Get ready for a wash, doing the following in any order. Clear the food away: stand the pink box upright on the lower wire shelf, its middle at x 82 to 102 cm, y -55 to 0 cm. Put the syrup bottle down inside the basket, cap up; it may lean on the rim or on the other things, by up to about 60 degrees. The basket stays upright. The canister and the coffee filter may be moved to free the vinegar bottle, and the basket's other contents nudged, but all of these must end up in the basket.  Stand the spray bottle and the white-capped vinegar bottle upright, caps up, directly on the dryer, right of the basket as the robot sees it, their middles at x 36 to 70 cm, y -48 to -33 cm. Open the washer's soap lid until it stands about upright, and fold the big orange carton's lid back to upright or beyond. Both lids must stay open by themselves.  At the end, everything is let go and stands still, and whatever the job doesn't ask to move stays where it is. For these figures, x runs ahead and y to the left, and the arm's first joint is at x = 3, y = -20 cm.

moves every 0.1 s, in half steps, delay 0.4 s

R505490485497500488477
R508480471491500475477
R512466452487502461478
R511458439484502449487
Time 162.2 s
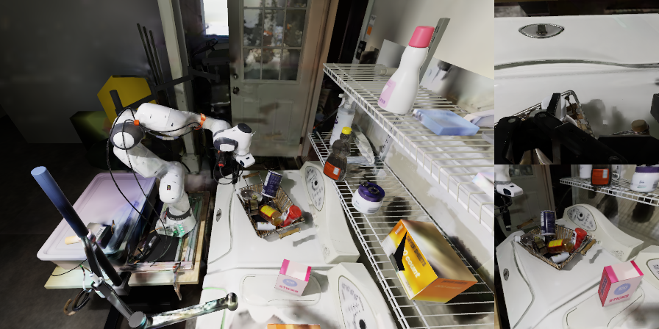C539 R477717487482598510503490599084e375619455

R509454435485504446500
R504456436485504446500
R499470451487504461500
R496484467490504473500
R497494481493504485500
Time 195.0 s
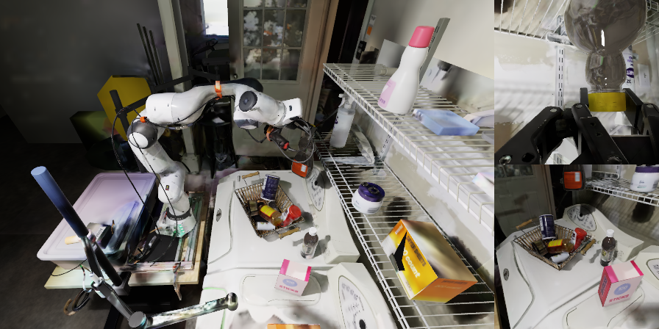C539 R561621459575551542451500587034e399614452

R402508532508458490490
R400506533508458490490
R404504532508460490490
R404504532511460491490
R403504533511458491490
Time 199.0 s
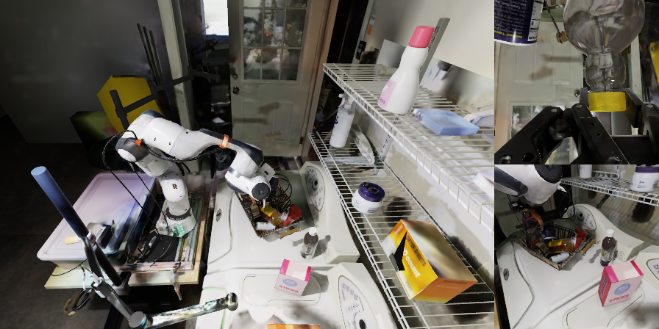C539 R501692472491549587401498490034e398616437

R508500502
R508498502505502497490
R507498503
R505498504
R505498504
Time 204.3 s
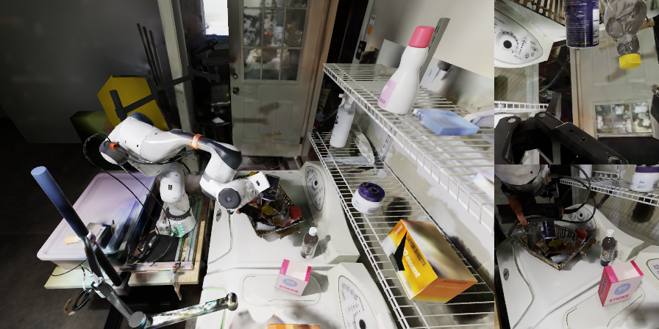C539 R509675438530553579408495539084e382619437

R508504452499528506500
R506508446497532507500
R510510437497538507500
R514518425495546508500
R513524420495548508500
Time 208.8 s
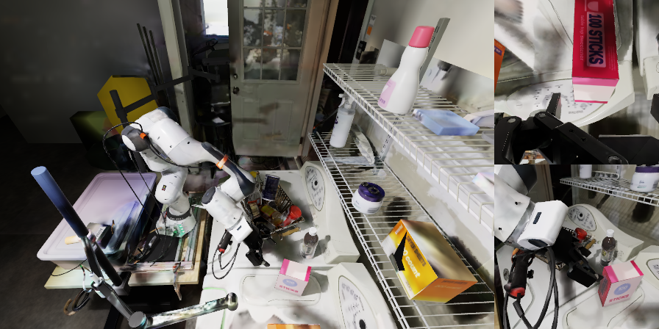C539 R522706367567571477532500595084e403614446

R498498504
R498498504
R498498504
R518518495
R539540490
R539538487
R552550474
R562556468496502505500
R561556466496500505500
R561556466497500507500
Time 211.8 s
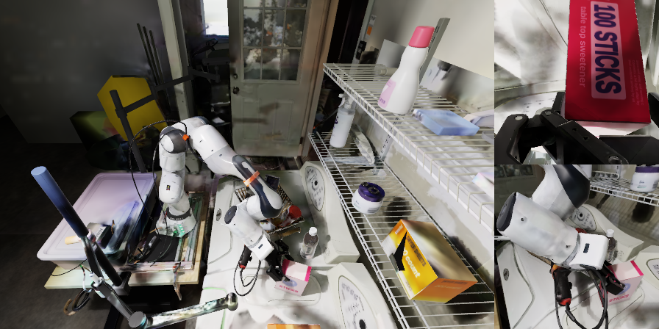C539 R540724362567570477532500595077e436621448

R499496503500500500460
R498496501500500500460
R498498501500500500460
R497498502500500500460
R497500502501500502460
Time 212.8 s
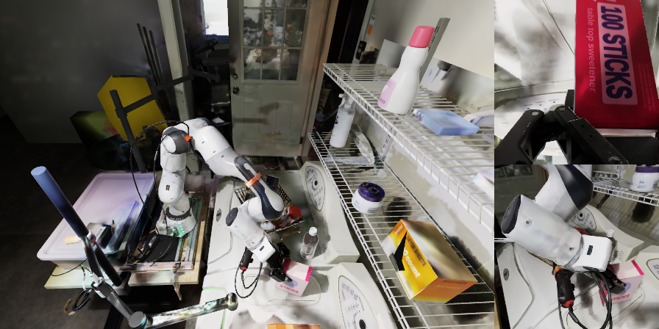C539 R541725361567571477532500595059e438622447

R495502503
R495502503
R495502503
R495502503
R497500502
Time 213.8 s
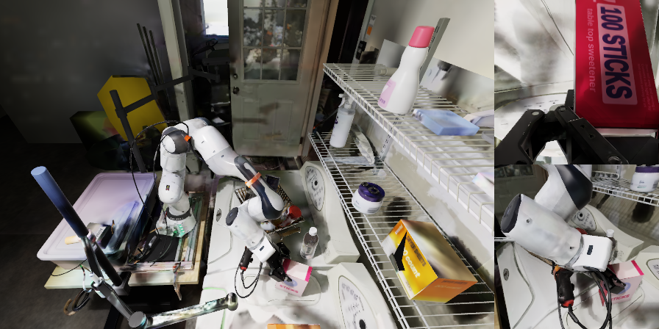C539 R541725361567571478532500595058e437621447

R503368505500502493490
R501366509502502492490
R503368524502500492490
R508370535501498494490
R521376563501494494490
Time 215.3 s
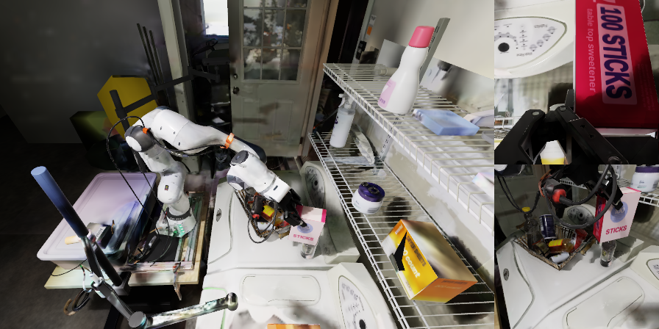C539 R552673389570570486519501598058e404614447

R559400605502486503490
R565416591502486503490
R571430578502488503490
R577446565502488506490
R569466542502492506490
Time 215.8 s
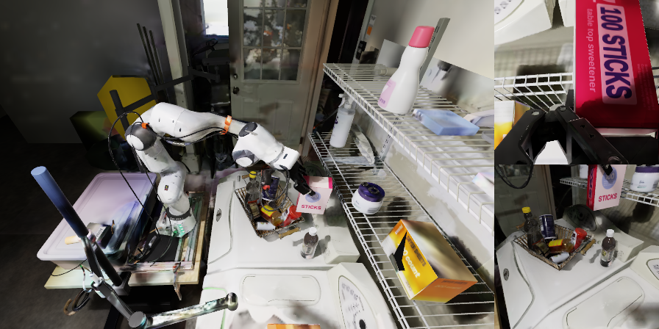C539 R559655411572569493509500600058e402614450

R585478536502492506490
R598486535502490503490
R613488540504488502490
R599490532502488503490
R604496526502486503490
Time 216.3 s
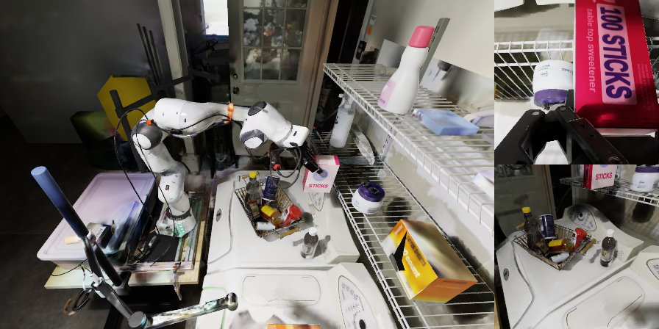C539 R567643425572570499500501600058e407614451

R611502522502486503490
R622504520501484502490
R606504514499486503490
R609508511499486503490
R609510511499486503490
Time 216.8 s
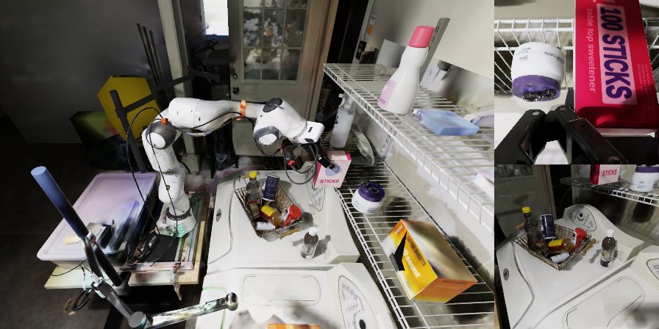C539 R578642430571570502497500600058e418615452

R606508511500486500490
R598508509500488500490
R586514509500490500490
R575516509500492500490
R564516511500492500490
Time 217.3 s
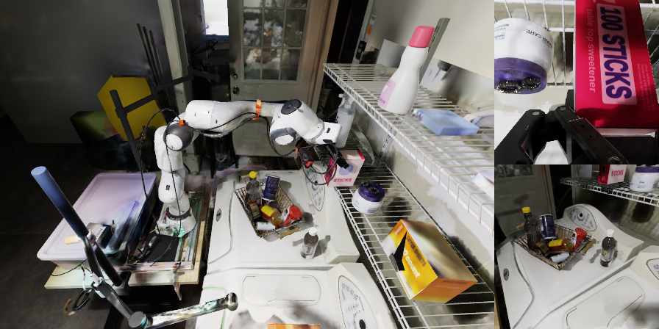C539 R594644433570571508490500599058e434619454

R555516512501492502490
R548514512503492501490
R541510509503492501490
R534512509503494501490
R529516508503494501490
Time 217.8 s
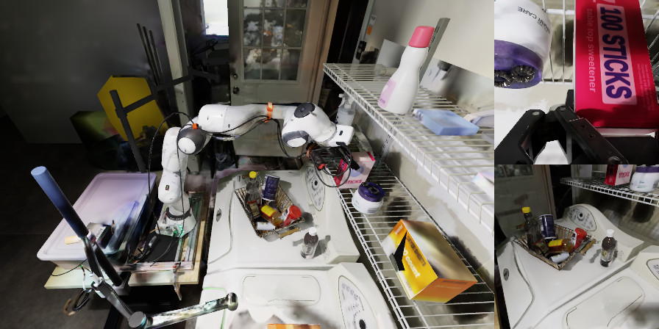C539 R604647434570571508488501599058e445624454

R525520510503494501490
R523518509503494501490
R523512509502494499490
R521508508502494499490
R521506508502494499490
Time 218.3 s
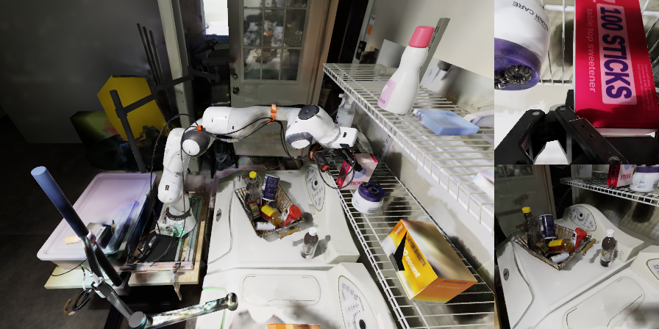C539 R607649434570571508488501599058e448626454

R521506508502494499490
R521506508502494499490
R520506506
R515504505
R509500504
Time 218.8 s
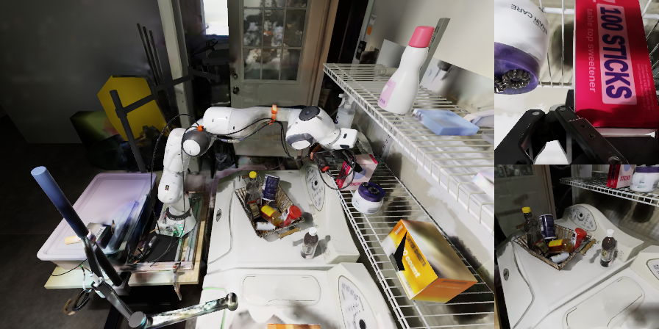C539 R607650434569571509487500599058e449627454

hold
hold
hold
R496500500
R497500499
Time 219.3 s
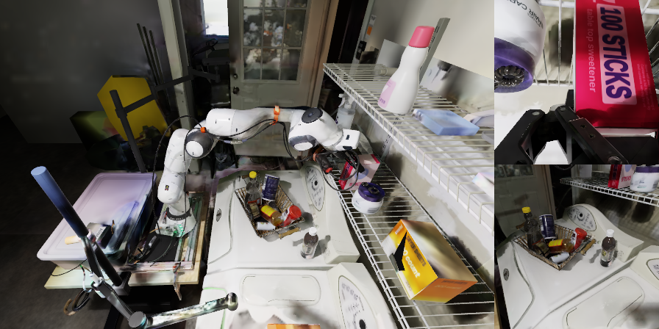C539 R610651435570571511485500599058e451628454

hold
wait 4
R496500500500500500520
R496500500500500500520
R496500500500500500520
R496500500500500500514
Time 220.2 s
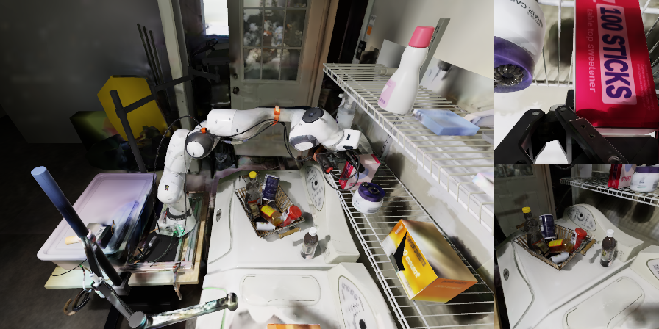C539 R610651435569571511485500599058e452629454

R496500500500500500506
R496500500
R496500500
R496502500
R496502500
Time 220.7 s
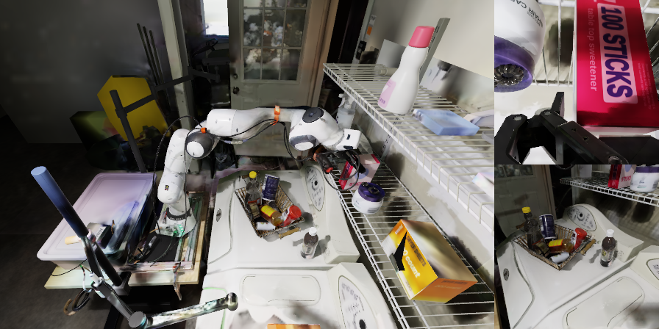C539 R610651435570571511485500599078e452629454

R497504499
R497504499
hold
hold
hold
hold
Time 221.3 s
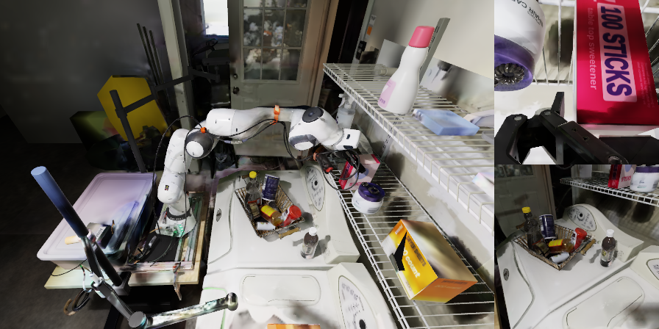C539 R610650435570571511485500599078e451629454

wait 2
R475486497
R448472493
R440468491
R424462489
R414462488
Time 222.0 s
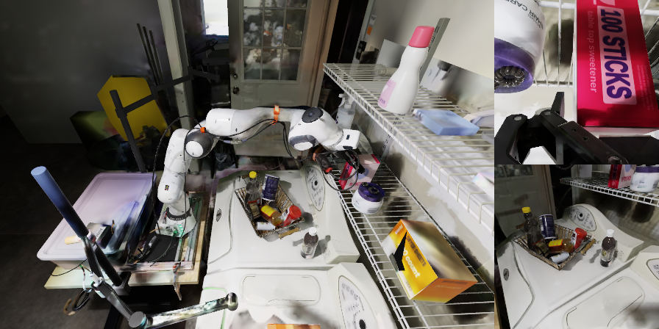C539 R609651435569571511485500599078e450628454

R407464488
R422474493
R419492485498500504506
R417512474496502509506
R411524464496504512506
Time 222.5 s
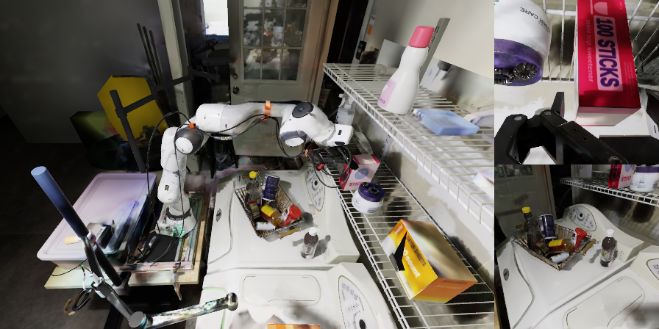C539 R601644433570570512485499599078e442623454

R430522468496504509500
R433532462496504512500
R434544456495504515500
R434556447494506516500
R447546453494504513500
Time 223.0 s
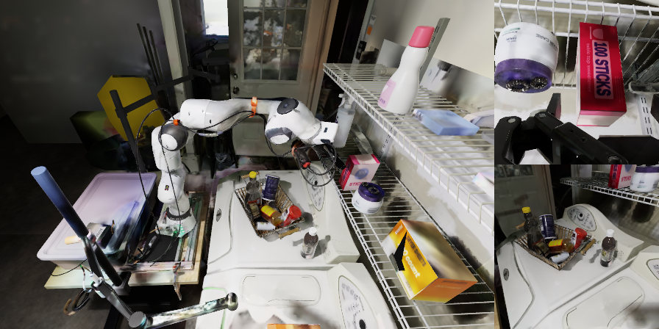C539 R586642429569572510485500599084e429617453

R444546453494504513500
R440546450495504515500
R433552443494506516500
R444540453494506513500
R443540451494506513500
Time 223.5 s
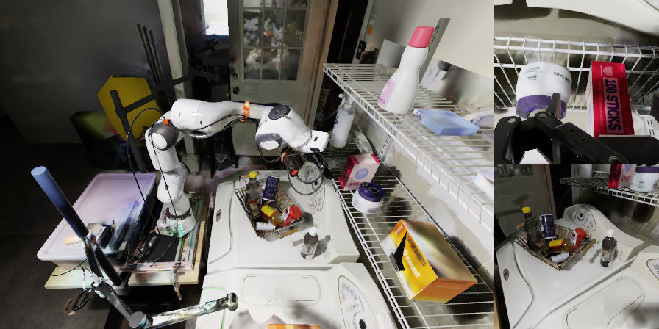C539 R575650423563577508487501599084e421615452

R440542450495504515500
R434550445495506518500
R446540452494504513500
R445540450494506513500
R442542449494506513500
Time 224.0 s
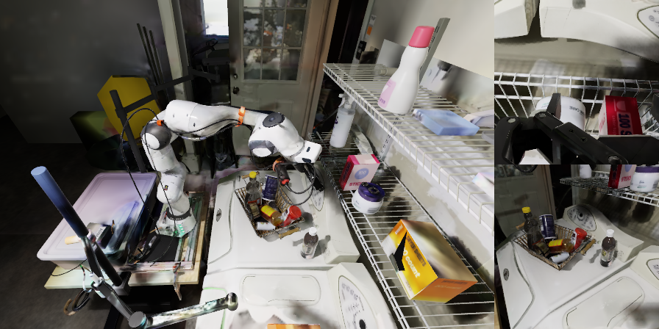C539 R565658415557582504489503599084e416614451

R436548444494506516500
R447536451494506513500
R445538450494506513500
R443540448495506515500
R435546442494506516500
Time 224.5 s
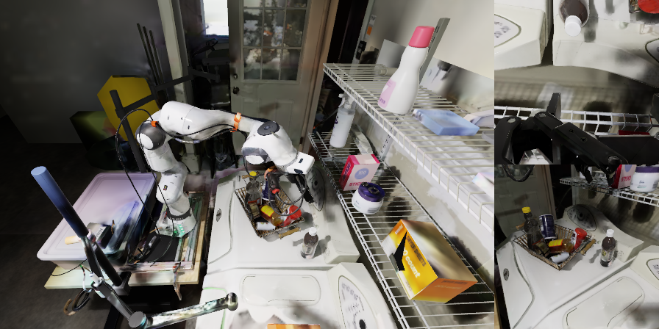C539 R556667408550586500490505599084e411614450

R447536451494504513500
R446536449494504513500
R443538448494506513500
R436544441494506516500
R446534449494506513500
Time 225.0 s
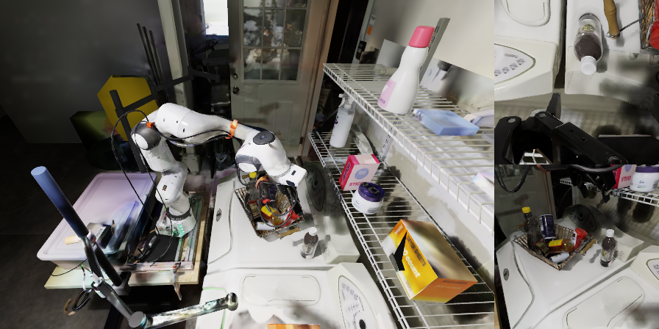C539 R546677400543590497492507599084e408614449

R448538448494506513500
R448542448494506513500
R443550444494506516500
R455540451494506513500
R459546450494506513500
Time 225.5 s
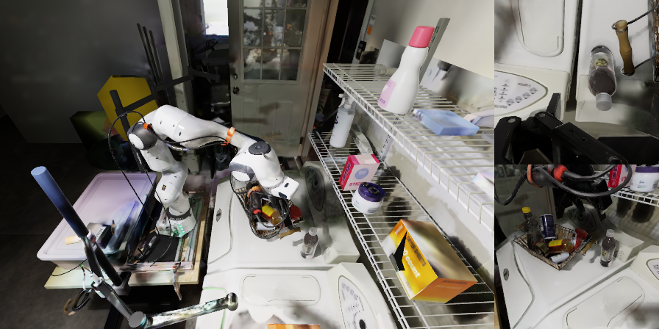C539 R536685392535593493494509599084e406614449

R462552448494506513500
R464564443492506514500
R473554446491506513500
R484562444491506513500
R490568443489506512500
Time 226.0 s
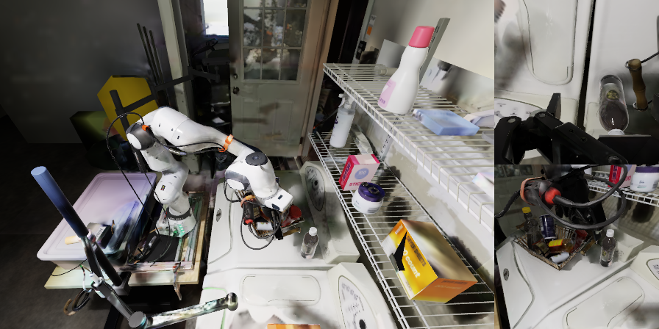C539 R527695386527596491495511599084e406614449

R490578440489506512500
R495564444489506509500
R497568443490508511500
R497570443489508512500
R495580439487508513500
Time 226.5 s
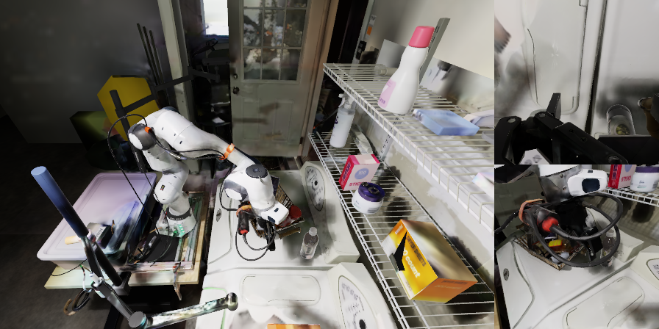C539 R520707381518598489495512599084e409614448

R499566446489508509500
R500570443489510509500
R500572443489510512500
R496580438487510513500
R501564445489510509500
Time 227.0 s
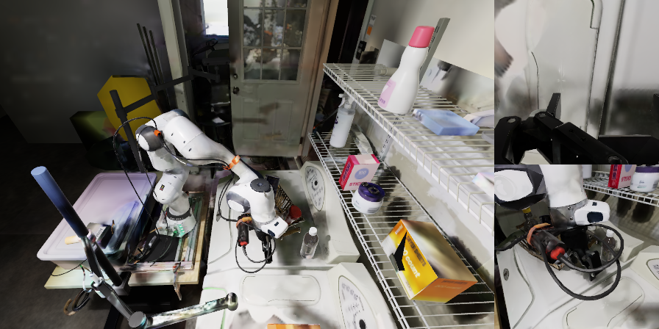C539 R516721376510598486495515599084e417615446

R505570447490510506500
R507570451490508504500
R509568454490508504500
R511568458491508501500
R512560464493508500500
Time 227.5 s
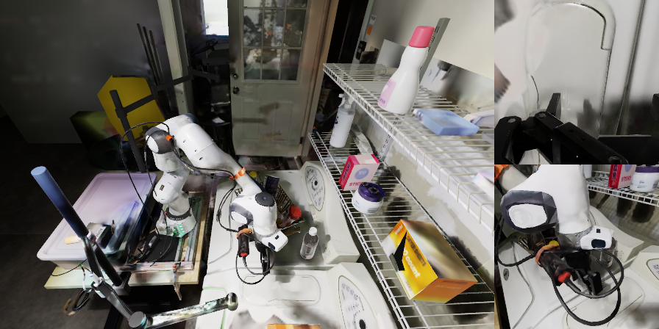C539 R514735371503599484495516599084e426618444

R514550465493508497500
R514540470495508496500
R515530471495508496500
R515524471496506498500
R515520471496506498500
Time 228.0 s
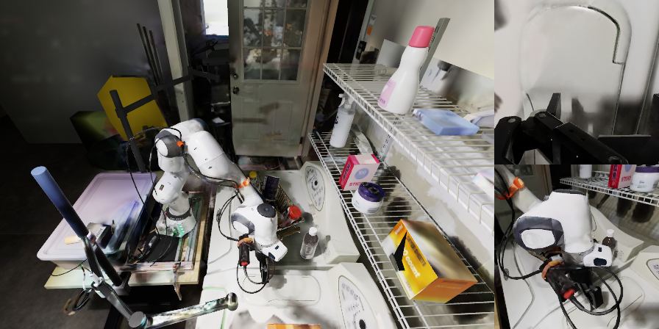C539 R513747368499598481495519598084e434621442

R517518470497506495500
R518516469497506495500
R518514469495504496500
R517512470
R518510472
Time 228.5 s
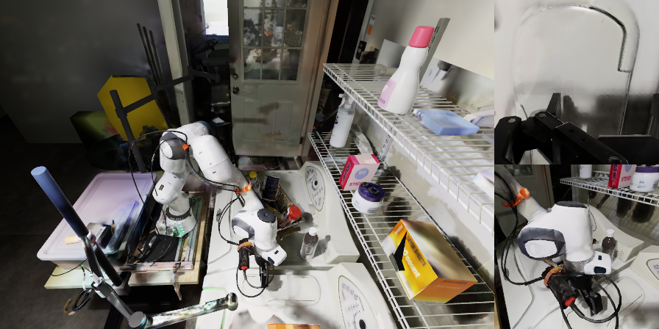C539 R512753367499598481496519598084e438623441

R519508474
R519506474
R519504474
R519502474
R519502474
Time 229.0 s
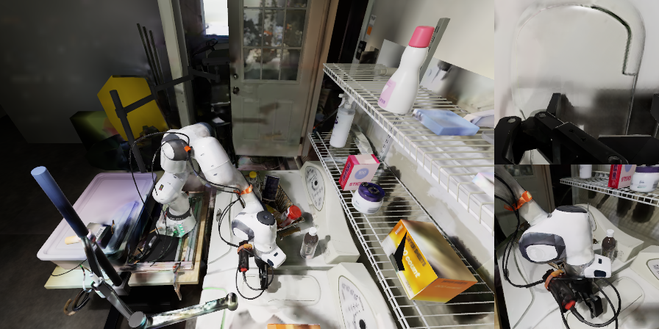C539 R512755366499598481497519598084e440624440

R519502474
R516504476
R513504483
R508504490
R504506495
R501506497
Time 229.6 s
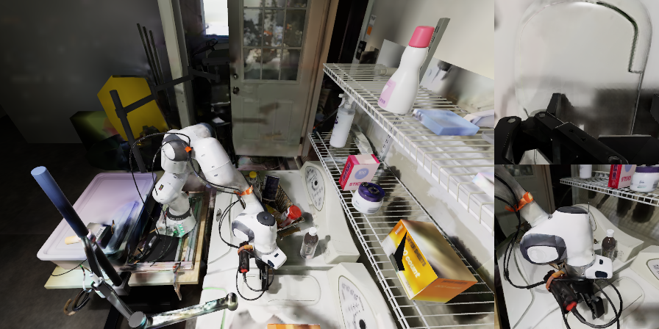C539 R513755365500598480498520598084e441624440

R500506500
R500506500
R498506501
R498506501
R498506501
